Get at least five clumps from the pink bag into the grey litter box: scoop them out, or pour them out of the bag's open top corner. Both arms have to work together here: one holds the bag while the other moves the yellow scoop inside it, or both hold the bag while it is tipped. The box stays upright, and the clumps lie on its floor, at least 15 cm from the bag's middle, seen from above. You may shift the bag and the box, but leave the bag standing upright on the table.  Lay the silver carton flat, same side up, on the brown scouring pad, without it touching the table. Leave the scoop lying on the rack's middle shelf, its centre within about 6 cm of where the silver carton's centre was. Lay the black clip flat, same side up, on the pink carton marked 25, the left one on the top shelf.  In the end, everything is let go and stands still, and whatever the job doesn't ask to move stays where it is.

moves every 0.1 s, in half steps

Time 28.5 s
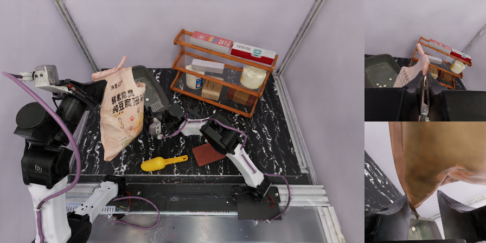C559 R436682367407478472510409541040 L440603349525487596589463472006

R530506542514522499500 L511490489513506513495
R523520536509518495500 L502500499509502511495
R518530529505516496500 L498506504503498510495
R517532528503514495500 L498506504503498510495
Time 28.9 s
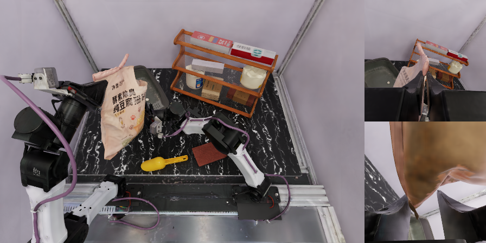C559 R437680369406478474512407536040 L441601348528484595588465468006

R517530528501514494500 L500506503503500510495
R518530526501514494500 L498506504503498510495
R514530522501510494500 L498504504503498510495
R509522518499508496500 L498498501505498509495
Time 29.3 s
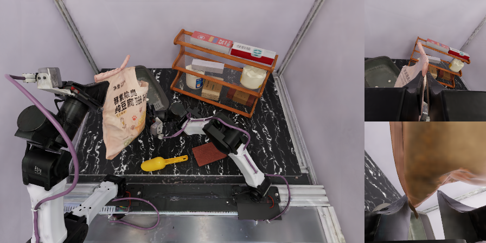C559 R438682370405479478512407534040 L441603348528486595589466469005

R504514512 L496490498506498508495
R501512504 L493486498507498505495
R499512498 L492486499507496502495
R498512494495496497500 L494484499507498502495
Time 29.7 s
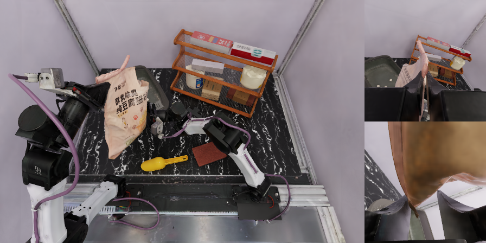C559 R439682372404479480514406532039 L442604348529488595589468468005

R498510494495496497500 L496484498507498499496
R498510494495496497500 L496484498507498499496
R499512496496496498500 L496484498507498499496
R499514496496496498500 L496484498507498499496
R499514496496496498516 L496484498507498499496
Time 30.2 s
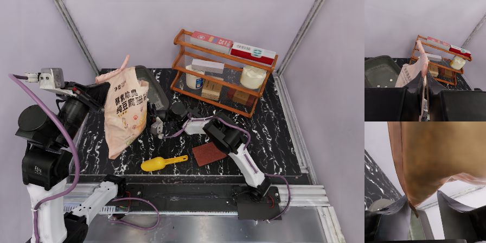C559 R439682372404479480514406532041 L442604348529488595589468468005

R498516494498496497516 L496484498507498499496
R496520495498496497528 L496484498506498498496
R496532498495496494516 L496478495508498497496
R514538505494496492511 L495476494510498497496
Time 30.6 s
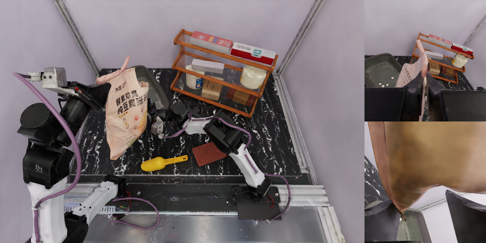C559 R440680372405477480516406531070 L441606349529490595590469469005

R533546513493498491500 L497472492512500496496
R557552521493496491500 L499472493512500496496
R577556531493496491500 L500474497510500497496
R582560537494498489500 L502470499512500496496
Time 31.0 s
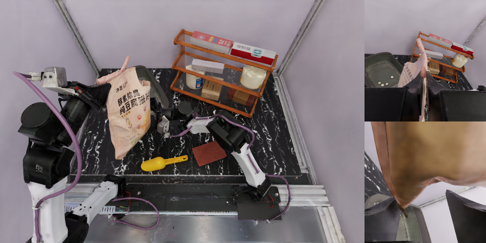C559 R447680373405477480516406530071 L442606349529491595590468470005

R582562537496498488500 L499470498513500497496
R570558534503502488500 L506470501513502500496
R559552533509504488500 L515470503513506500496
R549552533513504487500 L532470508512514499496
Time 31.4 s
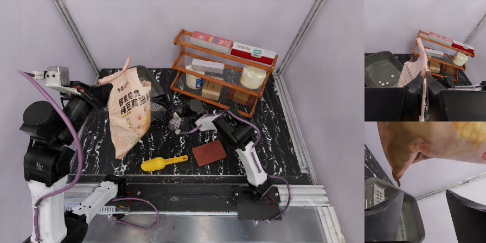C559 R458679379404477482518404523071 L443608350530494595590470469005

R540562532512504486500 L543464512513520495496
R537578534504500482500 L557454514515526490496
R538586539500500480500 L570444514519532488496
R539586540497498480500 L585438515522540486496
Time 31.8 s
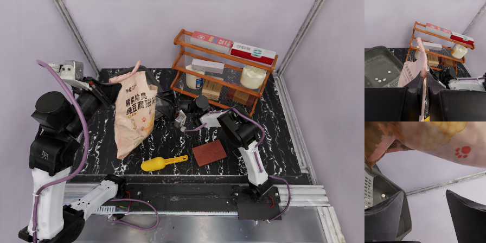C559 R465677383404479482519403512071 L449612354538501593588470464005

R539586540494498479500 L594430516523546484496
R538584539492496481500 L595428514525548480496
R537582537492496481500 L598428512527548479496
R537582537492496481500 L597442508526550477496
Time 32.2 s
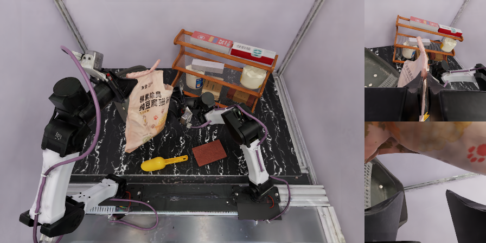C559 R472678388403482483517402507071 L461614360553503585581469450004

R536580540494496482500 L598458505526550477496
R536578543494496482500 L584486500521544478496
R537578544492496483500 L573504496520540480496
R537578547492496483500 L556516487520532480496
